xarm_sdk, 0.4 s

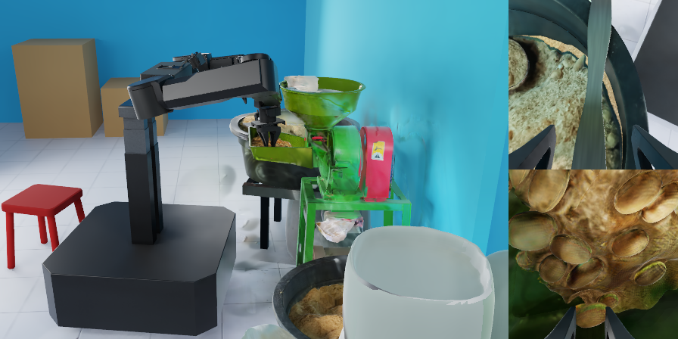R 349 -31 629, 8 -4 -100, 90 44 5, 19. L 239 397 692, 25 -51 -82, -90 -43 0, 54. Camera 488 -1762 1181, -10 93 -34, 99 11 0
right.set_servo_cartesian([348.6, -30.6, 628.8, 177.2, 4.1, 115.9])
right.set_gripper_position(163)
left.set_servo_cartesian([239.2, 397.4, 692.0, -179.9, -34.6, -64.4])
left.set_gripper_position(460)

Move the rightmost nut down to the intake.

right.set_servo_cartesian([348.8, -30.1, 633.1, 176.6, 4.0, 116.4])
right.set_gripper_position(127)
left.set_servo_cartesian([239.1, 397.3, 692.0, -179.9, -34.6, -64.3])
left.set_gripper_position(470)
